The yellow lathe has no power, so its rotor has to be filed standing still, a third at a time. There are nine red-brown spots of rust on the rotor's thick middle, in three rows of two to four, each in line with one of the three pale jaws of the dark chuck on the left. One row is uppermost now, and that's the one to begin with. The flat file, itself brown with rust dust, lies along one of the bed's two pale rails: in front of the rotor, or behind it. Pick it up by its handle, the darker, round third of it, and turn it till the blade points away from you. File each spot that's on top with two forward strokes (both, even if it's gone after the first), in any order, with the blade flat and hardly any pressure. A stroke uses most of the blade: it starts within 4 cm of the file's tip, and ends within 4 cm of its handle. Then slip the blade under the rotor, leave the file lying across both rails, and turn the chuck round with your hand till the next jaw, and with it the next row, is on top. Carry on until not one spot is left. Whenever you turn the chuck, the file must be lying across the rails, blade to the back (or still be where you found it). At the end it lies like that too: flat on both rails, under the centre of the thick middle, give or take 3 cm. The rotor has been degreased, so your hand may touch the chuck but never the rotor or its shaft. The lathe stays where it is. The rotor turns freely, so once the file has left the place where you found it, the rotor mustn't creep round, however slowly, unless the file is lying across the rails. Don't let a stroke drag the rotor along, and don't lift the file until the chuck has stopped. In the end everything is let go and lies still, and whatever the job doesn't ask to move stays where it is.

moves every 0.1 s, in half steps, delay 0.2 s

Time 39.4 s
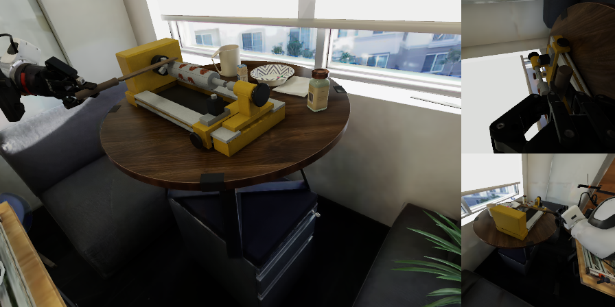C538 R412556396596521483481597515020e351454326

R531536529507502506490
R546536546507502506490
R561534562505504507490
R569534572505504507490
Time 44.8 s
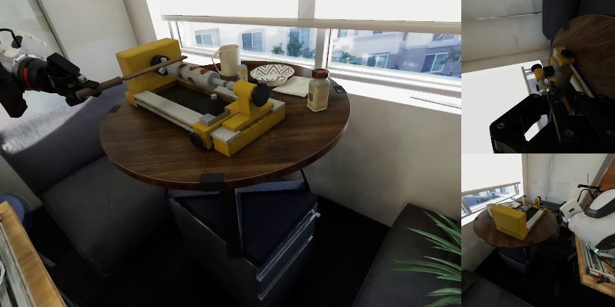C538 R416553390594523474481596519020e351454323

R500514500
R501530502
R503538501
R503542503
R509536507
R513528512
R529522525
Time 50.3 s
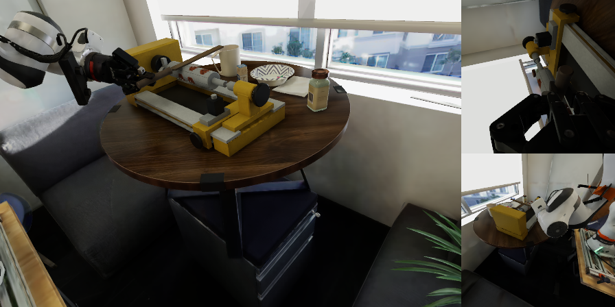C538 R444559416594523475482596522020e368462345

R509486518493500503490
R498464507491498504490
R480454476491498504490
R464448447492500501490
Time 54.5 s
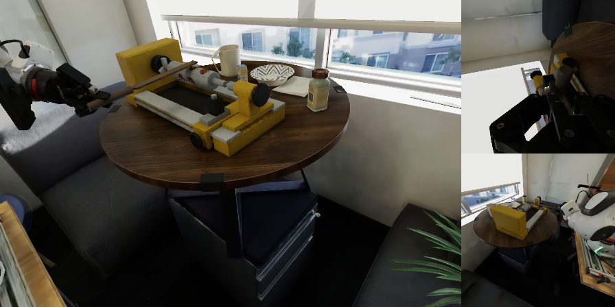C538 R425558382594523475481596519020e351453319

R539516540
R553516553
R562516560
R567514566
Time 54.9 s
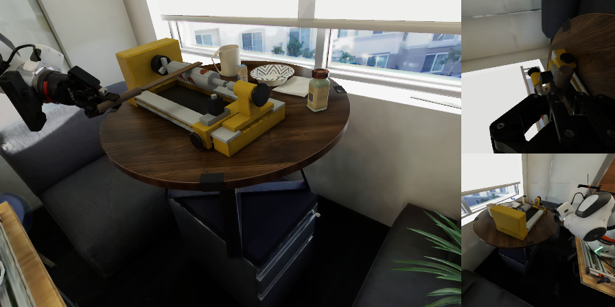C538 R430560387595522476482596519020e355454325

R566512571
R566510571
R564508572494502502490
R562506572493502503490
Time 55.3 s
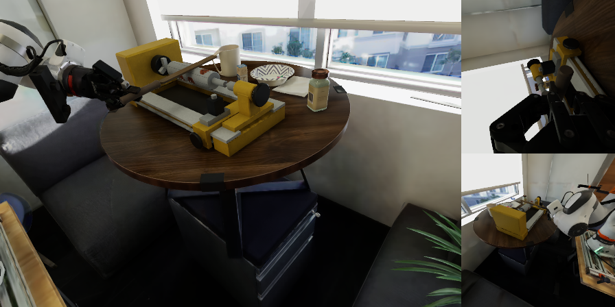C538 R441560396594522476483596521020e362457333

R562506572493500503490
R556506566493500505490
R552506561493500505490
R538506548491500505490
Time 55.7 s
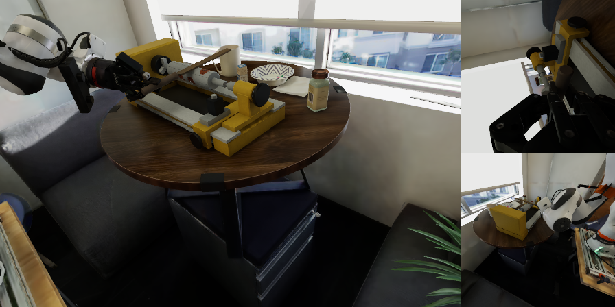C538 R451560406594522475484596522020e368460340

R525504537491498505490
R507484523493498505490
R494464511493498505490
R468454484493498503490
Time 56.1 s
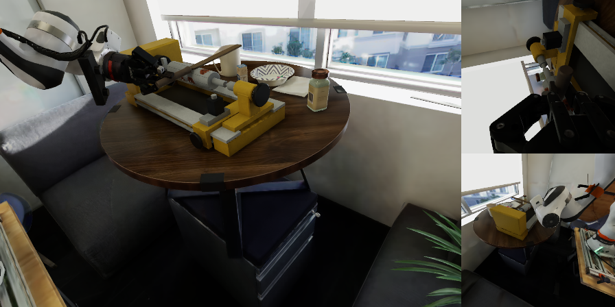C538 R457559411594522474483596521020e371462343

R446448461495498504490
R431450443495498504490
R413460426495498504490
R405468417495498504490
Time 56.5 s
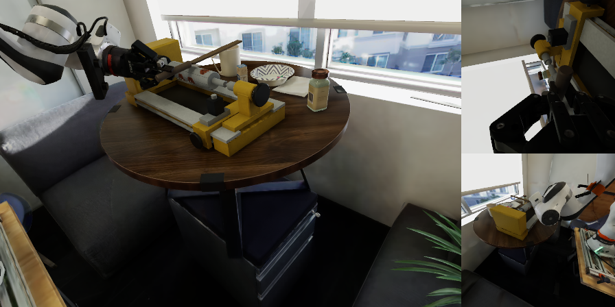C538 R455554410594522474483596521020e369460340

R403476411494498502490
R402482409494498502490
R404484407
R406486408
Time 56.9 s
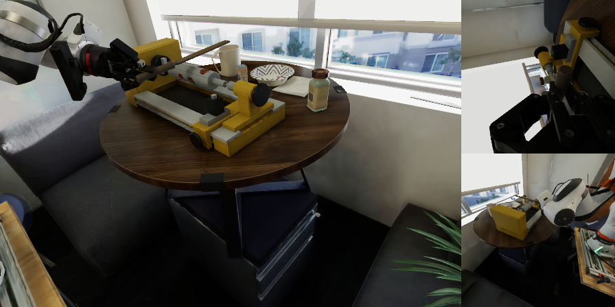C538 R445552401594523474482596519020e362456332

R406490408
R409494409
R415506413
R422516416
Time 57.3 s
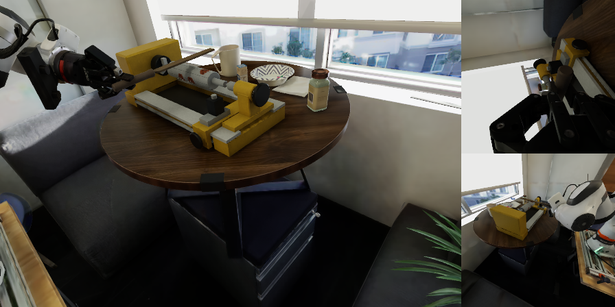C538 R433553391594524474481596518020e355454324

R446524437502500499490
R466528457
R482522475
R489520487
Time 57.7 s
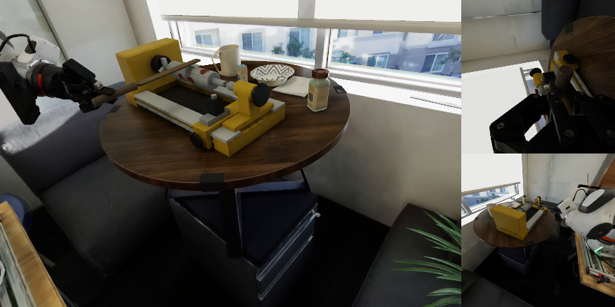C538 R426557384594524475481596518020e351453320

R496518500
R503520507
R521518526
R537518539
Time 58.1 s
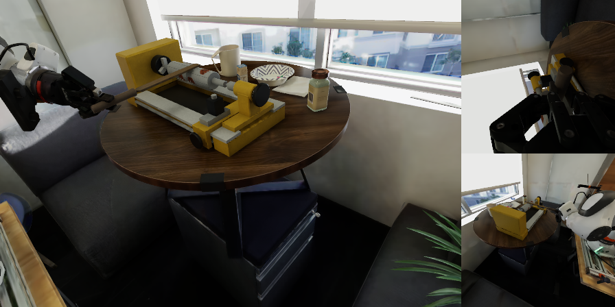C538 R426559383594524475481596520020e352454321

R553518554
R563518562
R567518568
R568516570
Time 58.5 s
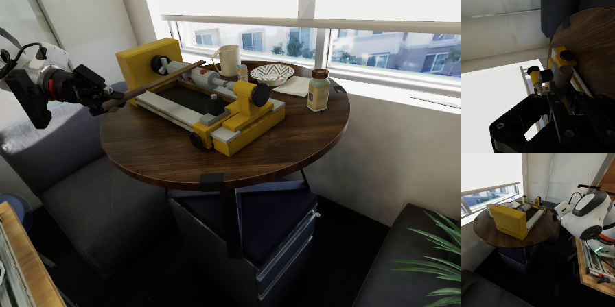C538 R433560389594523476482596520020e357455327

R566514571
R564510572495500504490
R562510570493500505490
R560508571493500505490
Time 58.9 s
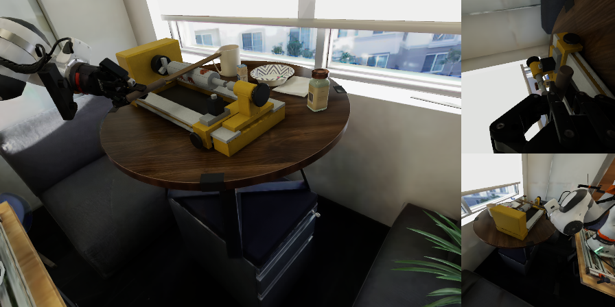C538 R443560399594523475483596522020e363457335

R556508566493500505490
R550508562493498505490
R536508548493498505490
R523506536493498505490
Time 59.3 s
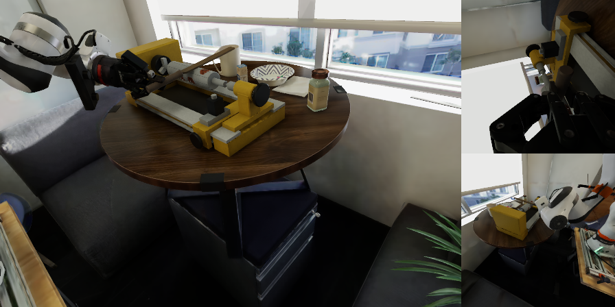C538 R453559408594523475483596522020e369460340

R505484519493498505490
R493462509491498505490
R475454480493498505490
R459448449493498503490
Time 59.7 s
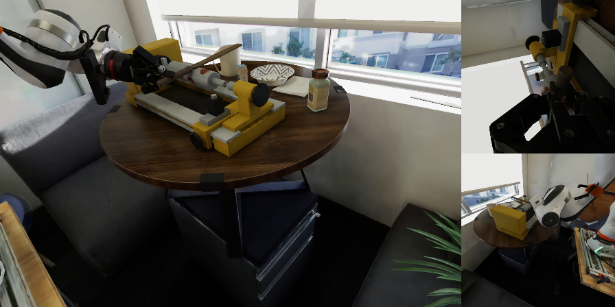C538 R457558412594523475483596522020e371461342

R446450429493498503490
R435460409493498503490
R427470400495498504490
R422478393495498504490
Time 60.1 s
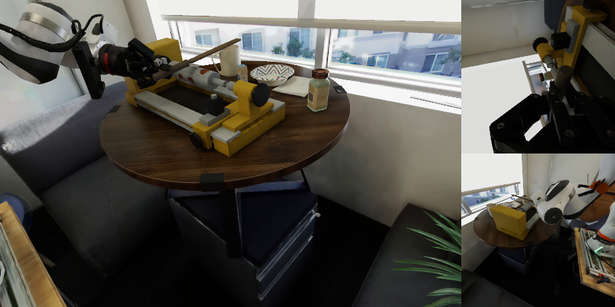C538 R454553407594522474483596520020e367459337

R435482416
R435484416
R434488412
R428492403
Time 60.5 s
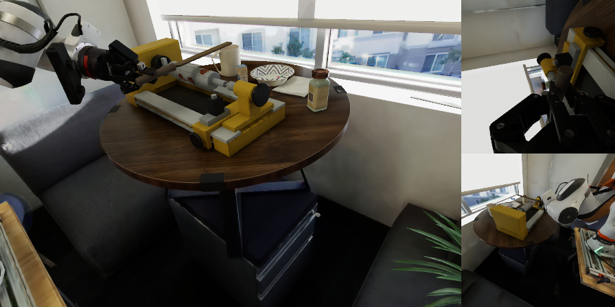C538 R448551395594522474483597519020e360455328

R439492421
R438488419
R437486415
R435488409
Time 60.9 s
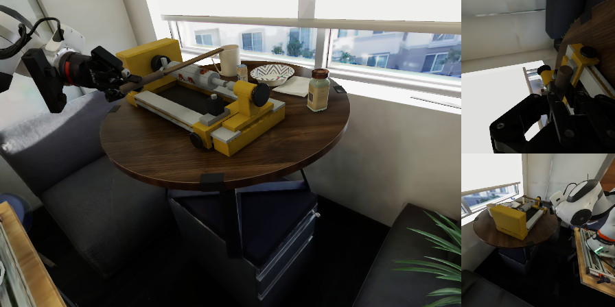C538 R442552385594522474482597518020e354453320

R442486424
R443488432
R445490442
R446494450
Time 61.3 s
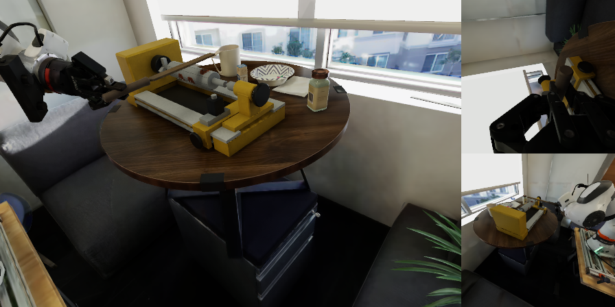C538 R436551376594522474482597518020e348453311

R457494461
R474496478
R487500490
R495504498
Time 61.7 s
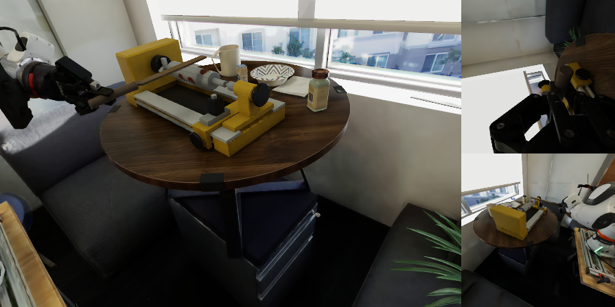C538 R432551372594522474482597518020e345453306

R499506503
R502508506
R505510509
R509510512
R508508510
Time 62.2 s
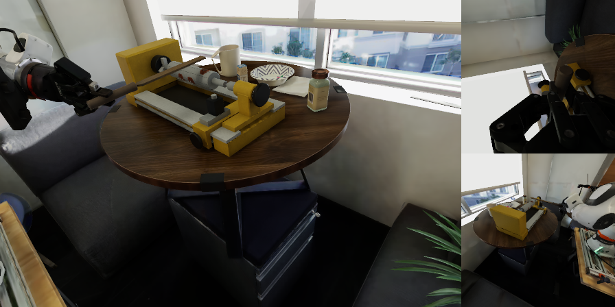C538 R432552372594523475482597518020e345453306

R505506507
R503504503
hold
hold
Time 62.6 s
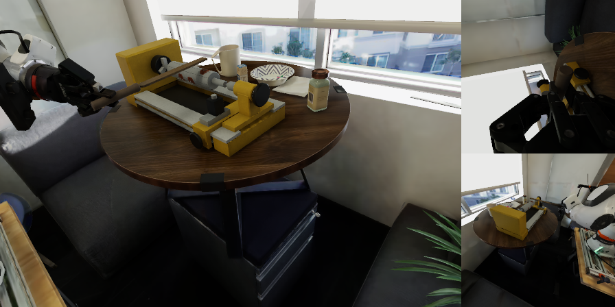C538 R433553373594523475482597518020e346453308

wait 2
R501516502
R501532502
R503540503
R504542505
